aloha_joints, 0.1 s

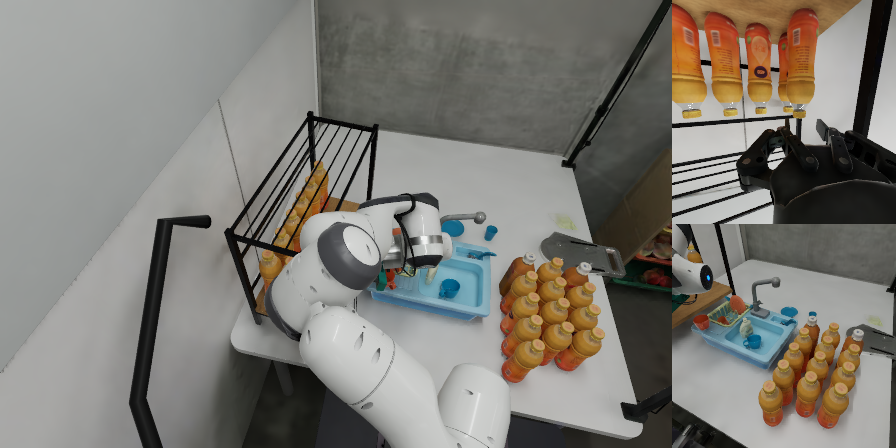R joints 69 59 -67 -132 115 53 -148, 440 299 312, -15 98 -15, -99 -16 0, 52. Camera -149 173 1152, 65 9 -76, 13 -99 0
[1.211, 1.021, -1.175, -2.295, 2.014, 0.927, -2.584, 0.59]

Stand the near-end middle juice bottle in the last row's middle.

[1.288, 0.975, -1.142, -2.320, 2.069, 1.021, -2.555, 0.59]
